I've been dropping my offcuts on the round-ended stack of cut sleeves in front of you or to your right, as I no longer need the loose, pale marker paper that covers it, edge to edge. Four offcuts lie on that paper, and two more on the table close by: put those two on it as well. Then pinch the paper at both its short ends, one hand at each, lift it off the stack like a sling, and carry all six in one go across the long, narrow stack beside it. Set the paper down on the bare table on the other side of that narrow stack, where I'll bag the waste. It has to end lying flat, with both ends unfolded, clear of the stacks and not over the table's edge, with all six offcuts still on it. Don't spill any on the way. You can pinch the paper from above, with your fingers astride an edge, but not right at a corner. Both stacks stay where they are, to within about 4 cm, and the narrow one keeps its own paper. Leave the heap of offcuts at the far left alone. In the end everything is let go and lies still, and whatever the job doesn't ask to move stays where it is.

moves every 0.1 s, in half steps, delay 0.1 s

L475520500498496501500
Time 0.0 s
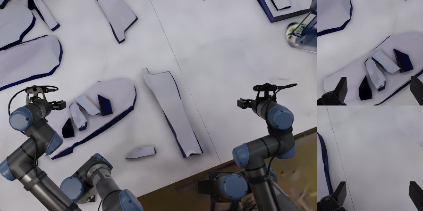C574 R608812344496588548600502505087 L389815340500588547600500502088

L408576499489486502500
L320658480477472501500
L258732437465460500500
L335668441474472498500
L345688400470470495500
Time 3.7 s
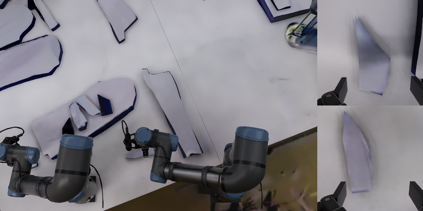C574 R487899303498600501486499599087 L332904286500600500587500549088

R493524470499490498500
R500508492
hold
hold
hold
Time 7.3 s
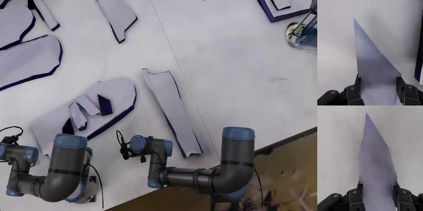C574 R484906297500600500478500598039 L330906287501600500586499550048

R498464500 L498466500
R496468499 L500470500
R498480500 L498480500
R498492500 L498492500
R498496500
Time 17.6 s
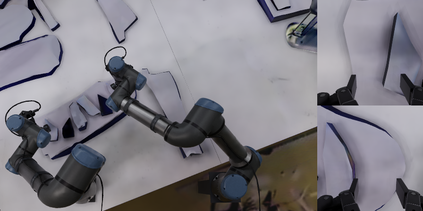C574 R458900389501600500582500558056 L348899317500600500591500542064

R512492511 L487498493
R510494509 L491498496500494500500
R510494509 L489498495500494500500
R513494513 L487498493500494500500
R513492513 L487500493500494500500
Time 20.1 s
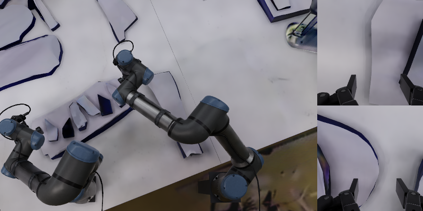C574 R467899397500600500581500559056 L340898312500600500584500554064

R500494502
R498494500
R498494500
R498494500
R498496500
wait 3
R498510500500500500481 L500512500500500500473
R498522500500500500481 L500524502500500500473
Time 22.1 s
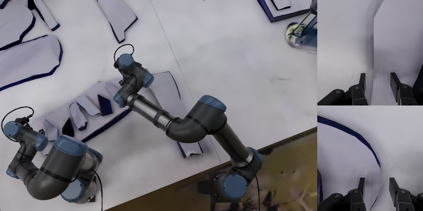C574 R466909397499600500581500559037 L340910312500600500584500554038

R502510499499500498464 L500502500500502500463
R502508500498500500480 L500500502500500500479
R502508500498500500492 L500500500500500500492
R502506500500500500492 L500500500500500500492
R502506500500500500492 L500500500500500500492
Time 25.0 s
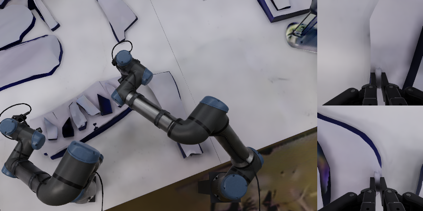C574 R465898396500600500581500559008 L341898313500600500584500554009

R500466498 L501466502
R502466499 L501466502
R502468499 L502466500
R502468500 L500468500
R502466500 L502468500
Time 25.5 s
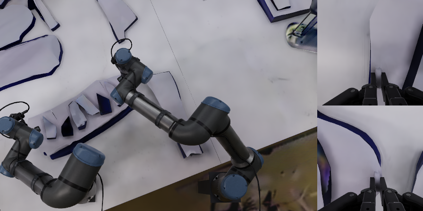C574 R465891396500600500581500559008 L342891313500600500584500554009

R502466500 L502468500
R502476500 L502476500
R510480500 L506480501
R518480500500502500492 L511480505500502500492
R525476498 L515476506
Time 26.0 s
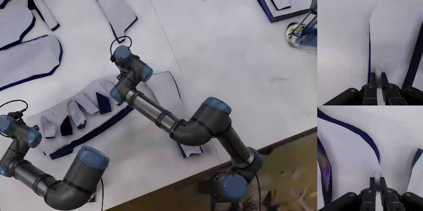C574 R466885396500600500581500559008 L343885313500600500584500554009

R527478498500504498492 L517476508
R527478498 L517476508500502500492
R527478500 L517476508
R527478500498502500492 L515476506
R527478498 L517476506500502500492
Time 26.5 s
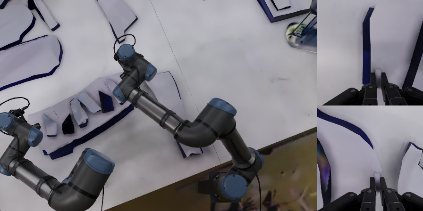C574 R471880395500600500582500557008 L346880315500600500585500552009

R519486498 L509484504
R521492499500502500492 L513490505
R527494500 L517494506500502500492
R535492498500504500492 L524490510
R535490498 L522490509500504500492
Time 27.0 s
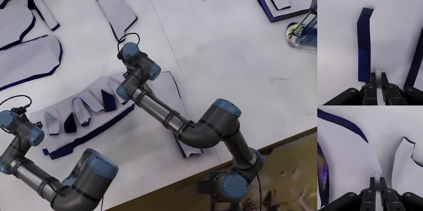C574 R476876395500600500583500556008 L350876316500600500586500551009

R533492498500504498492 L522490509
R533492498 L522490509500504500492
R533492498500504498492 L524490512
R535492498 L522490511500504500492
R527494500 L517494508
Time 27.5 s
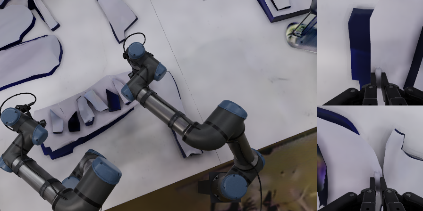C574 R483874394500600500584500554008 L355874319500600500587500549009

R527498500500502500492 L517496506
R529500499500504500492 L519498507500502500492
R535498498 L524498510
R535498498500504500492 L524498510500504500492
R535498498 L526498510
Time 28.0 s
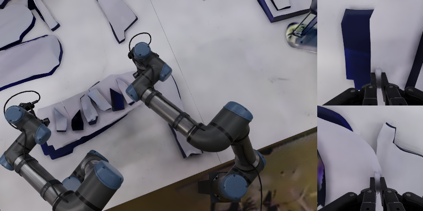C574 R489873394500600500585500552008 L360873321500600500588500547009

R536498496500504500492 L527498508500504500492
R536498496 L526498510
R535498498500504500492 L526498510500504500492
R527500500 L519500507
R527500498 L517500506
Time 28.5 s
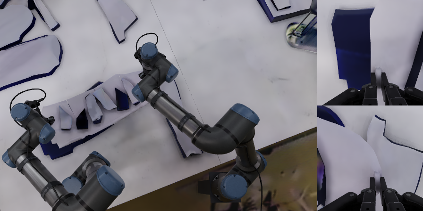C574 R496872393500600500586500550008 L365872323500600500589500545009

R530502497500504500492 L519500507498502500492
R536500496 L526500510
R535500498 L526500510500504500492
R535500498498502500492 L526502510
R535502498498504500492 L524502510500504500492
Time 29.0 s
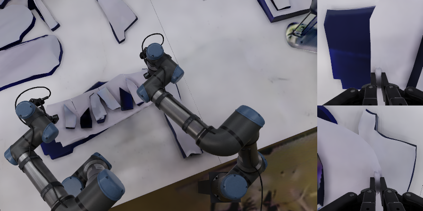C574 R503872392500600500587500549008 L370872325500600500590500543009

R536502496 L524502510
R536502496500504498492 L524502510498504500492
R527502498 L519500507
R527502498 L519500508
R529502499500502500492 L519500508500502500492
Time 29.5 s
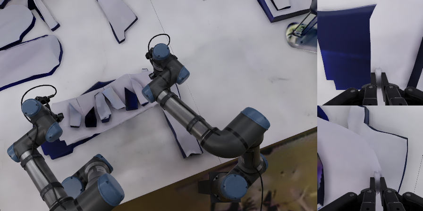C574 R510872391500600500589500546008 L376872328500600500591500541009

R535502498500504500492 L524502510
R535502498 L524502510500504500492
R536502496500504500492 L526502510
R536500496 L526502512500504500492
R536502496500504500492 L526500512
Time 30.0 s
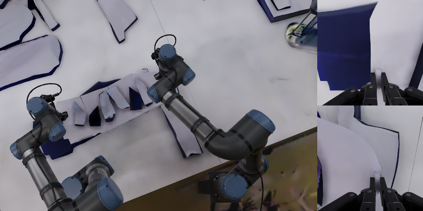C574 R517872391500600500590500544008 L381872330500600500592500539009

R536502496 L526500512500504500492
R527502498 L519500508
R527502498500502500492 L519502508
R529502499500504500492 L520502509500502500492
R536502496 L526500510500504500492
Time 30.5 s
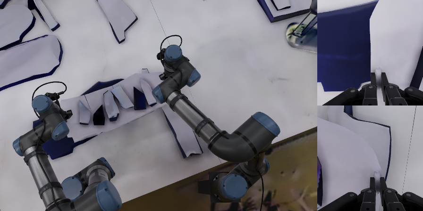C574 R523872390500600500590500543008 L386872332500600500593500537009

R536500496498504500492 L524500512
R536502496 L526500512500504500492
R536502496500504500492 L526502512
R536504494 L526500510500504500492
R536502496500504498492 L526502510
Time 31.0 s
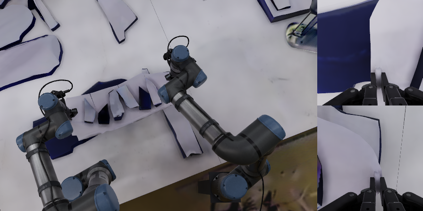C574 R530872389499600500592501540008 L392872335500600500594500534009

R527502498 L519500508
R527502498 L519502508500502500492
R530502497500504500492 L520500511
R536502496 L526502512500504500492
R536502496 L526500512
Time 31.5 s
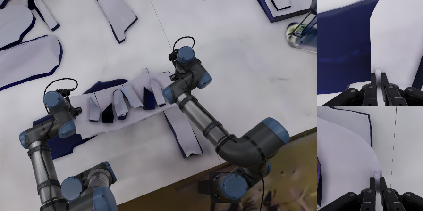C574 R537872388500600500592500538008 L398872337500600500595500533009

R536502496500502500492 L526502512500504500492
R536502496500504500492 L528500513500504500492
R534502496 L526502512
R536502496498504500492 L526500510498504500492
R528502496 L519502508
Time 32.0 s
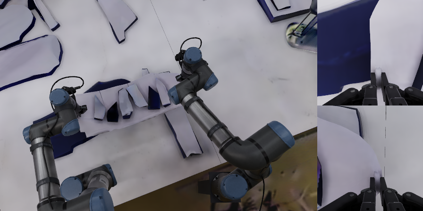C574 R544872388500600500593500536008 L404872340500600500595500530009

R528502496 L520500509
R528502494500502498492 L520502509500502500492
R536502496500504498492 L526502512
R536502496 L526502512500504500492
R536502496500504500492 L528502513
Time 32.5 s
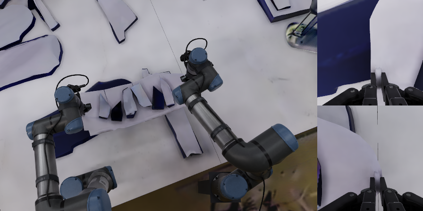C574 R550872387500600500594500534008 L409872342500600500596500528009

R536502496 L528500513500504500492
R536502496500504500492 L528502513
R536502496 L528500513500504500492
R526502496 L519502508
R526502496500504500492 L519500508
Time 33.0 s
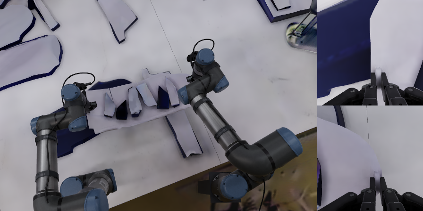C574 R558872386500600500595500532008 L415872345500600500597500526009

R528502496 L520502509500502500492
R536502494 L528502513500504500492
R536502496498502500492 L528502513
R536502494498504500492 L528500513500504502492
R536502494 L528500513
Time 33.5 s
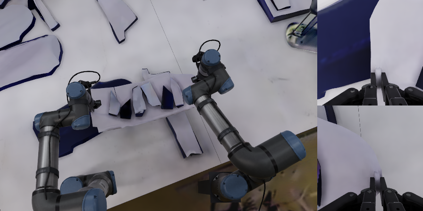C574 R564872385500600500596500529008 L421872347500600500597500523009

R534502494500504500492 L528502513500504502492
R534502496 L528502513
R525502498 L520502509
R528502496500502500492 L519502508500502500492
R528502494 L520502509500504500492
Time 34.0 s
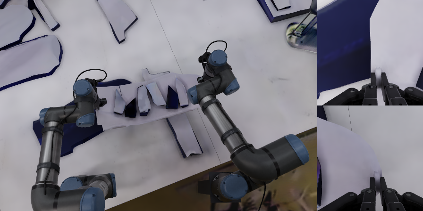C574 R571872384500600500596500527008 L427872349500600500598500521009

R536502494500504500492 L528502513
R534502496 L530500513500504500492
R536502496500504500492 L530502513
R534502494500504500492 L528502513500504500492
R534502494 L528502513
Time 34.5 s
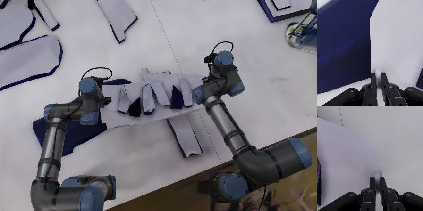C574 R578872383500600500597500525008 L433872352500600500598500519009

R534502494498504500492 L528500513498504500492
R525502498 L520502509
R528502496499504498492 L520502509
R528502496 L522502509500502500492
R536502494500504498492 L530502513
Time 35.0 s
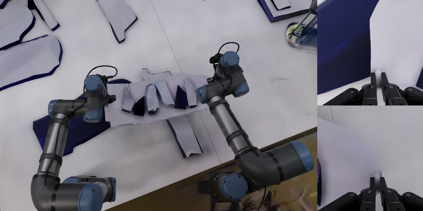C574 R584872382500600500598500522008 L438872354500600500599500517009

R536502494 L528502511500504500492
R536502496500504500492 L530502513
R536502494 L530502513500504500492
R534502494500504500492 L530502513500504500492
R534502494 L528502511
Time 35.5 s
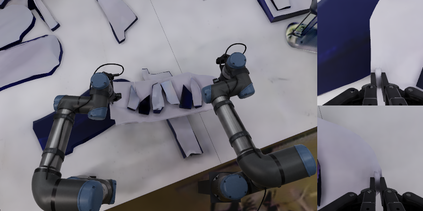C574 R592872381500600500598500520008 L445872357500600500599500514009

R526502496 L520502509
R526502496500502500492 L520502509500502500492
R528502496500504500492 L524502512500504500492
R534502494 L530502513
R536502494498504500492 L530502513500504502492
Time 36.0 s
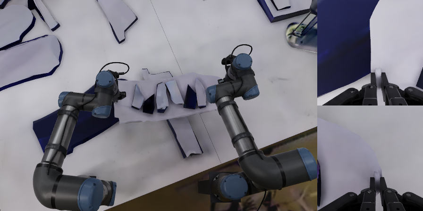C574 R598872380500600501598500518008 L451872360500600500599500511009

R536502494 L530502513
R536502494498504500492 L530502513498504501492
R534504496 L530504511
R534504494500504500492 L530502511498504500492
R524502495 L521502507
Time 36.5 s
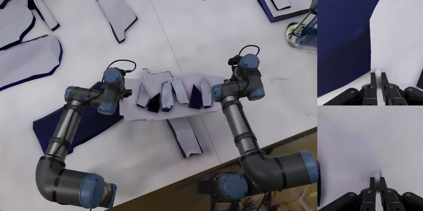C574 R606872379500600500599500515008 L458872363500600500600500509009

R524502495500504500492 L520502509
R526502496 L522504509500504500492
R534502494500504500492 L530504513
R534502494 L530502513
R534502494500504500492 L530502513500502500492
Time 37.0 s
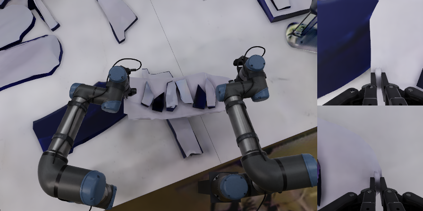C574 R612872378500600500599500513008 L464872365500600500600500506009

R534502494 L530502511500504500492
R534502494498504500492 L530504511
R534502494 L530502513500504500492
R526502496498504500492 L520502509
R526504496 L520502509
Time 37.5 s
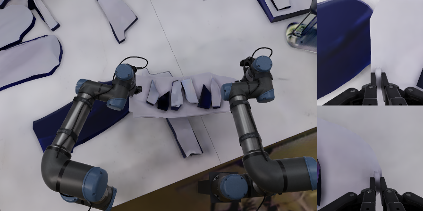C574 R619872377500600500599500510008 L471872368500600500600500504009

R526504496500504500492 L522504509498502501492
R534502496 L530504513498504501492
R532502495500504500492 L530502513
R534502494 L530502511500504500492
R532504493498504500492 L530504511
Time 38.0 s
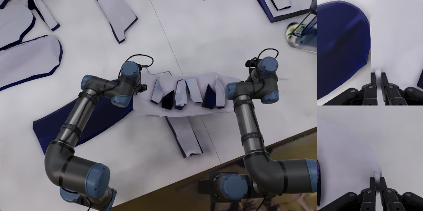C574 R625872376500600501600500508008 L477872370500600500600500502009

R534504496 L528504511500504500492
R532504495498504500492 L530504513
R526504496 L520502509
R524504495500504500492 L520504509500502500492
R528502496 L522502509500504500492
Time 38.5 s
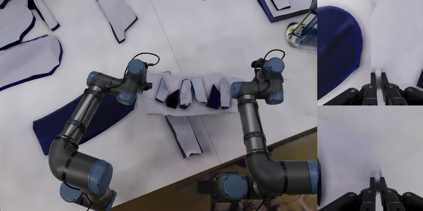C574 R631872375500600500600500505008 L483872373500600500600500500009

R532502495500504500492 L530504513
R532504495 L530502513500504502492
R532504495498504500492 L530504511
R534504496 L530504511498504501492
R532502493498504500492 L530504511
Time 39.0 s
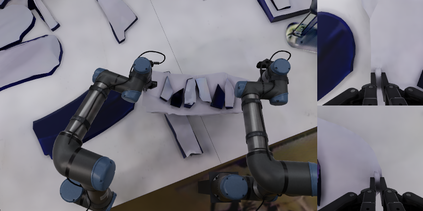C574 R638872375500600500600500503008 L489872376500600500600500497009

R532504493 L528504513498504500492
R524502495 L520502509
R525504498500502500492 L520504509
R526502496500504500492 L524502510500502500492
R532504495 L530504511500504500492
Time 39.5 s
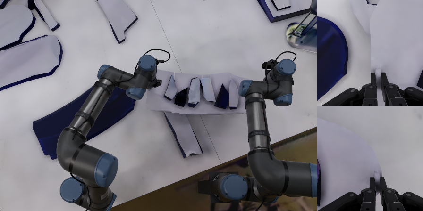C574 R644872373500600500600500501008 L495872378500600500600500495009

R532502495500504500492 L530504511
R532504495 L530504511500504502492
R532504495498504500492 L530504513
R531504497 L528504513500504500492
R532504495498504500492 L528504513
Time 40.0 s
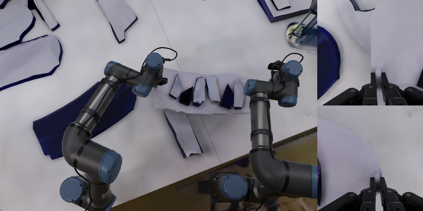C574 R650872373500600500600500498008 L502872381500600500600500492009

R524502495 L520504509
R524502495 L522504509500502502492
R526502496500502500492 L522504509500504502492
R532504493 L530504511
R532504495500504500492 L528504511498504500492
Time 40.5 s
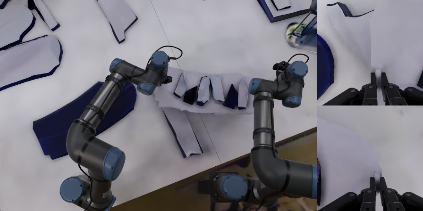C574 R656872372500600500600500496008 L508872383500600500599500490009

R531504497 L530504511
R531504497500504500492 L530504513498504500492
R530504495498504500492 L530504513
R532502495 L528504513500504502492
R524502495 L521504507
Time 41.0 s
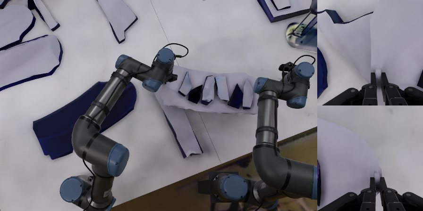C574 R663872371500600500600500493008 L515872386501600500599499487009

R524504495500502500492 L521506507
R524506495 L522506509500502500492
R532506495500504500492 L530506513
R530506497 L528506513500504500492
R530506495500504500492 L530506511
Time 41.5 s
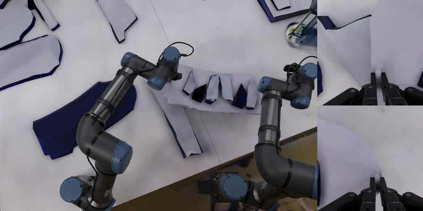C574 R668872370500600500600500492008 L521872388500600500599500486009

R530506495500504500492 L528506511500504500492
R532504495 L530506511
R531504497498504500492 L530506513498504501492
R523504497 L522506509
R522508495 L520508509
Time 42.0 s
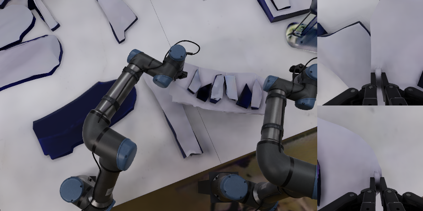C574 R675872369500600501599500489008 L528872391500600500599500483009

R524510495500502500492 L521512507500502500492
R530510495500504500492 L528512511500504500492
R530510497 L528512511
R530510495 L530512513
R530512495500504500492 L530512513500504500492
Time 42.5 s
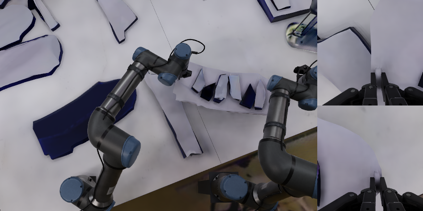C574 R680874368500600500599500487008 L534874393500600500598500481009

R530510495 L530512513
R528510496 L528512511
R521508499 L519512507
R521512497498502501492 L519514507500502502492
R521516497 L520516509
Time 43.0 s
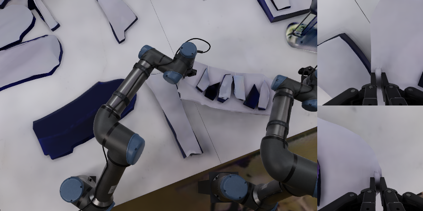C574 R686875367500600501599500485008 L540875395501600500598500479009

R526520494498504500492 L526520512500504502492
R526520496 L524520510
R526520494500504500492 L524522510498504500492
R526522494 L526522510
R526520496500504500492 L526522510500504500492
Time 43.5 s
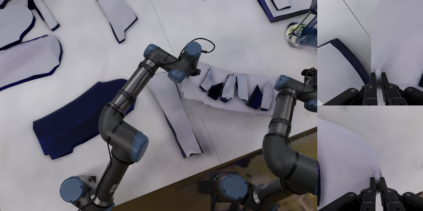C574 R691879366500600500598500483008 L546878397500600500597500477009

R528520496 L526520510
R519514496 L517516508
R517518498 L513520507
R515524497500502500492 L511526505498502501492
R519530496 L517532508
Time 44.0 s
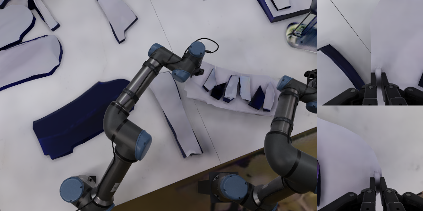C574 R695882366500600500598500481008 L551882399500600500597500475009

R518532494 L519532508
R517532496498502501492 L517532506500502500492
R517532496 L517532506
R517532496 L517532508
R517530496500502500492 L517534508500502502492
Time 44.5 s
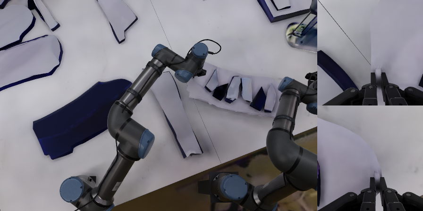C574 R699888365500600500598500480008 L555888401500600500596500474009

R513524497 L511524505
R509526496 L505526503
R507530497 L503530503
R507538496 L503538503
R507538496 L504540501
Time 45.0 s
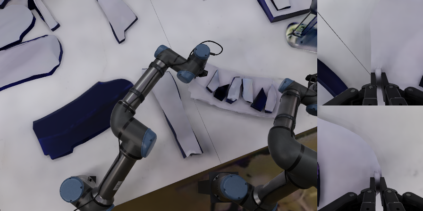C574 R701893365500600500598500479008 L557893402500600500596500473009

R505538495 L504540501500502500492
R507538497498502500492 L503540503
R507540497 L503540503
R507538496 L503538503
R505528495 L502530500
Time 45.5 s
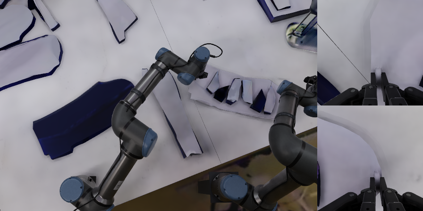C574 R703901365500600500598500478008 L559900403500600501596500472009

R503526495 L498528500
R503528497 L496528499
R503530497 L496530499
R503528497 L498526501
R503526497 L496526501
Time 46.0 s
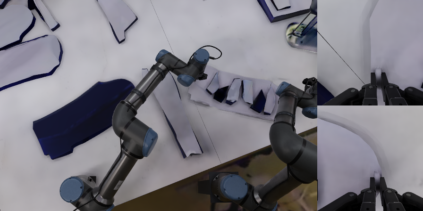C574 R703906365501600500598500478008 L559906402500600501596500472009

R501524496 L496526501
R501522496 L496524501
R501520496 L498520501
R501520496 L496520501
R501518496 L496518499
